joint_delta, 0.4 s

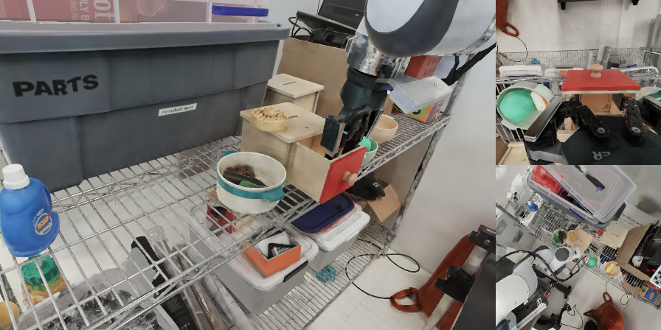R joints -7 36 -3 -116 5 157 -14, 610 -102 80, 9 0 -100, -1 100 0, 60. Camera 357 382 353, 61 -60 -51, -65 -75 10

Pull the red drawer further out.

R497471502462501507495501
